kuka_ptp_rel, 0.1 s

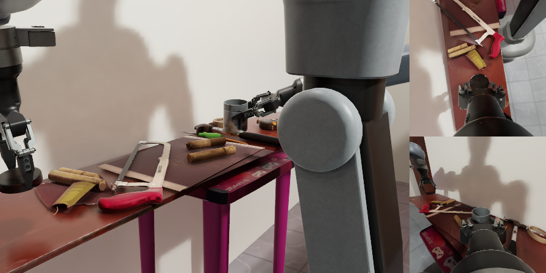R joints -106 70 31 122 2 0 -20, 331 -130 99, 80 48 -35, 55 -83 10, 66. L joints 52 -15 -11 -95 11 2 76, 377 448 71, 6 -11 -99, -99 14 -8, 71. Camera -256 751 296, 60 -76 -24, -79 -62 0

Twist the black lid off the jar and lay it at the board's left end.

R: PTP_REL {A1 -0.35, A2 0.27, A3 0.13, A4 -0.60, A5 0.82, A6 1.02, A7 -0.11}
R: GRIP(24.2)
L: PTP_REL {A1 -0.88, A2 -0.08, A3 0.86, A4 1.32, A5 1.12, A6 -1.12, A7 0.34}
L: GRIP(30.1)
